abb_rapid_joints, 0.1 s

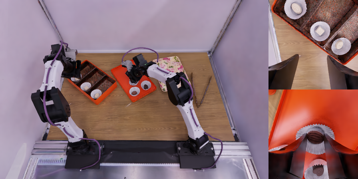R joints 33 137 110 -27 -15 -21, 459 43 42, 32 53 -78, 86 -51 1, 35. L joints 13 99 89 -54 7 16, 380 391 181, 47 -2 -88, -5 -100 0, 60. Camera -192 11 952, 53 2 -85, 1 -100 -2
T_ROB_R: MoveAbsJ [33.4,137.1,110.5,-27.3,-15.3,-21.0], vmax, fine, tool0;
T_ROB_R: g_MoveTo 35.2;
T_ROB_L: MoveAbsJ [13.4,98.9,89.1,-53.7,7.1,15.7], vmax, fine, tool0;
T_ROB_L: g_MoveTo 59.7;

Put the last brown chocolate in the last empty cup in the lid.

T_ROB_R: MoveAbsJ [33.3,137.3,109.7,-26.9,-15.6,-21.0], vmax, fine, tool0;
T_ROB_R: g_MoveTo 50.2;
T_ROB_L: g_MoveTo 59.9;
